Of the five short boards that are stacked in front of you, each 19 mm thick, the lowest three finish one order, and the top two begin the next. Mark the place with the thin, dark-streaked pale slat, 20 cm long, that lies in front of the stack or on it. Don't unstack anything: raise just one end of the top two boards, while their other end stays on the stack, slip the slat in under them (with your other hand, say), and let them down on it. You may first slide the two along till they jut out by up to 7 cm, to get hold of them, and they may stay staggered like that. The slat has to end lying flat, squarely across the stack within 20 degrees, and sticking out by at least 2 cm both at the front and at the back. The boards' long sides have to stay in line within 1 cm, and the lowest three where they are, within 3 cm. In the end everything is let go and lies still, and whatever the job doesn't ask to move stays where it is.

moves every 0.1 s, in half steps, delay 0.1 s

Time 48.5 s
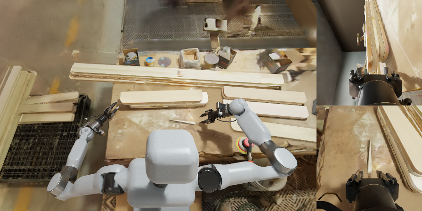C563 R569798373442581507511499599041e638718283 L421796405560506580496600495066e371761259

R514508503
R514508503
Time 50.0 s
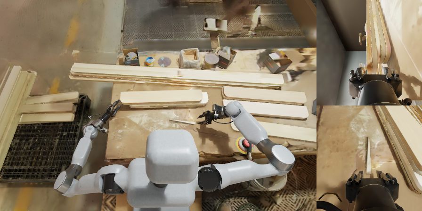C563 R565808375444582509514499599041e637718287 L426798411559501581500600499066e375769264

R468540496 L524496540
R476528495 L525498537
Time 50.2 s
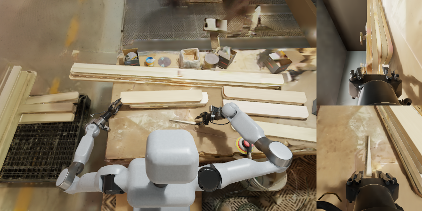C563 R562813375444582508514499599041e636718290 L429797415559500581501600500066e377771268

R484518498 L521498532
R486514497 L517498525
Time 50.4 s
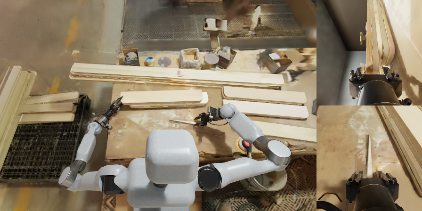C563 R560815375443582508513499599041e636719292 L431797418559500581501600500066e378773270

R491508500 L508500514
R497506497 L502500506e498494510
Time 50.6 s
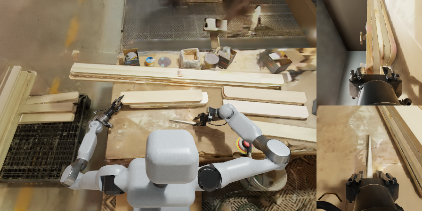C563 R559816375443582508513499599041e636719293 L433797420559500581501600500066e379774272

R498506496 Le494492507
R498506496
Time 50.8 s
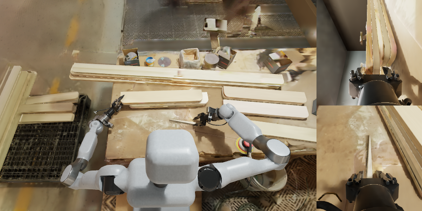C563 R559816375443582508513499599041e636719293 L433798420559500581501600500066e379774272

R498506496
R498506496 L499498503
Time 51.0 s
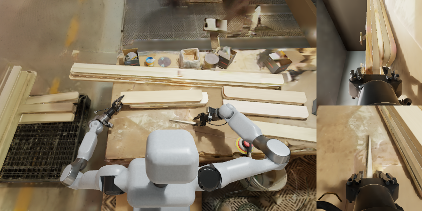C563 R559816375443582508513499599041e636719293 L433798420559500581501600500066e379773273

R498506496
R498506496
R498506496
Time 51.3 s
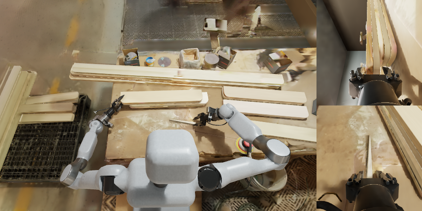C563 R559816375443582508513499599041e636719293 L433797421559500581501600500066e379773273

R498506496
R498506496
R498506496
R498506496
R498504496498498501467 L500500500502500499461
R498504496498498501467 L500500500502500499461
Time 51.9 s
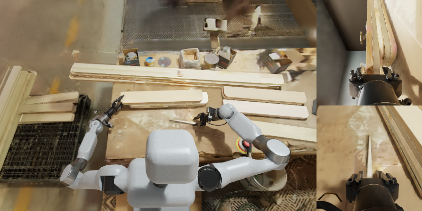C563 R559816375443582508513499599032e636719293 L433797421559499581501600500055e379773273

R501504497499500498477 L500502500501500502473
R501502497499500498488 L500500500500500500490
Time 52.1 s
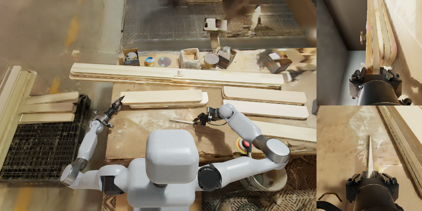C563 R559816375443582507513500599021e636719293 L433797421559499581501600500038e379773273

R499486498500500500488 L500500500500500500490
R498468496500500500488 L500500500500500500490
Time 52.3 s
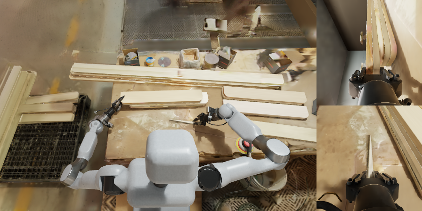C563 R559816375443582507513500599021e636719293 L433797421559499581501600500038e379773273

R463452490500518500490 Le492488506
R426446484503534501490 Le490486507
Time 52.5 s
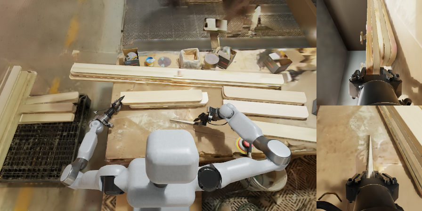C563 R558812375445583511521500598021e636718290 L433797421559499581501600500038e378773273

R389450465502542504490 L502488499501500502490
R374452465502548504490 L502476499500500504490
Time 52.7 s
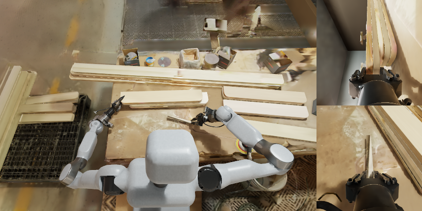C563 R552809374447583519533500594021e637719287 L433797421559499581501600500038e378772273

R362456464501546502490 L502464499501500506490
R359462465501544502490 L503456501503502507490
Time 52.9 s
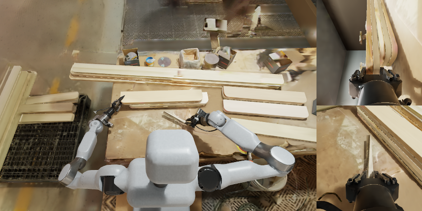C563 R540805372451582529551500586021e637719287 L433796421558501581499600499038e377770273

R367472475501542502490 L504458500503502507490
R372480481500544500490e439480655 L503460501501500508490
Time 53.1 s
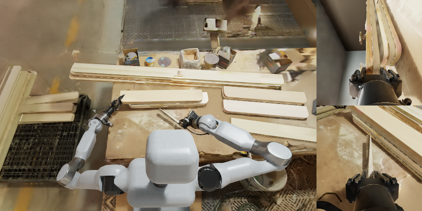C563 R529802371455582537563500577021e635718294 L433793421559502581497600500038e375769273

R394486483497534499490e433474647 L502470499
R423492483497524497490e434474620 L502482499
